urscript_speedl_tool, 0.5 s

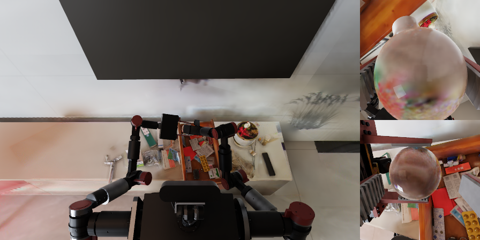R 47 958 593, -33 77 55, 94 34 8, 70. L 31 989 615, 96 28 3, 13 -54 83, 63. Camera 1236, -1 82 57, 100 1 0

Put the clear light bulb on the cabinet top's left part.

speedl(in_tool([0.010, -0.006, -0.028, -0.01, -0.01, -0.01]), a=5) # right
rq_move(35) # right
speedl(in_tool([-0.014, 0.008, -0.014, 0.00, 0.00, 0.00]), a=5) # left
rq_move(51) # left
